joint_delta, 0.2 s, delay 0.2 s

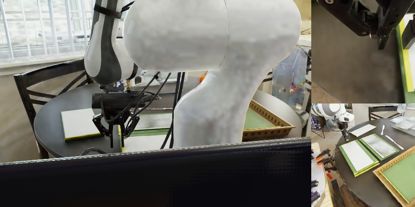R joints 3 16 14 -156 -19 172 37, 360 144 34, 1 1 -100, -1 -100 -1, 27. Camera -407 143 433, 93 -14 -34, -15 -99 0

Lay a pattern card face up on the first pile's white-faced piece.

R633418387505195409725509
